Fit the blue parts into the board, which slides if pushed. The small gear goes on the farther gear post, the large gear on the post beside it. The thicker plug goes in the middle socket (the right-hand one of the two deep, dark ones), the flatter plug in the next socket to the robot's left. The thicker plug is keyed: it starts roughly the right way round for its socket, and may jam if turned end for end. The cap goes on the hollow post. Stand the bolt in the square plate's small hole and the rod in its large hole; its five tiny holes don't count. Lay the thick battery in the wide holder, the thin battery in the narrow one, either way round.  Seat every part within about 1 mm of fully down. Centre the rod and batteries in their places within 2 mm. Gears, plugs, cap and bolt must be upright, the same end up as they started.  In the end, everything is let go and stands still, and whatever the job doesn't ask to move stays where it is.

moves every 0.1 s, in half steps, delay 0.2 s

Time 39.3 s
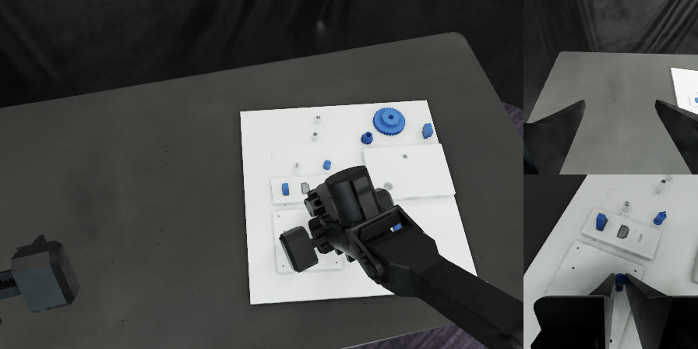C563 R523679320473580554589500545009 L428617288483564575597498524087

R506500489539500521500
R503506492522500512500
R501510494506500503500
R500512498
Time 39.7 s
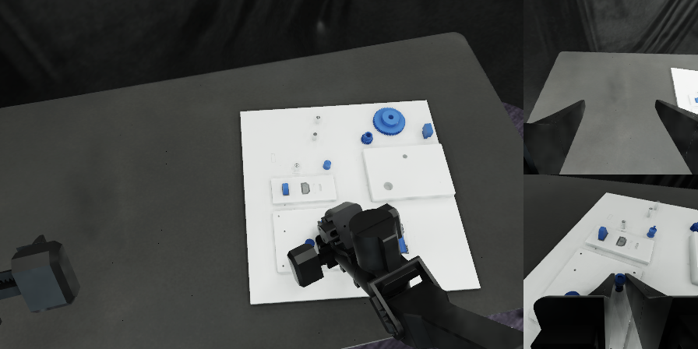C563 R524679319463558573589500545009 L428617288483564575597498524087

R500512498
R500508498
hold
hold
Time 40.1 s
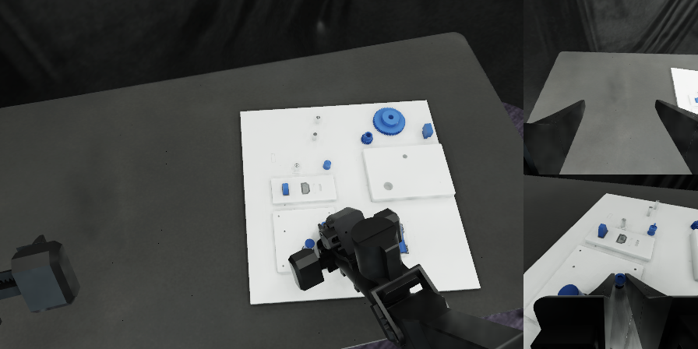C563 R524681318464559572589500545009 L428617288483564575597498524087

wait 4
R500500500500500500511
R500498500500500500511
R500480498500500500507
R502460502
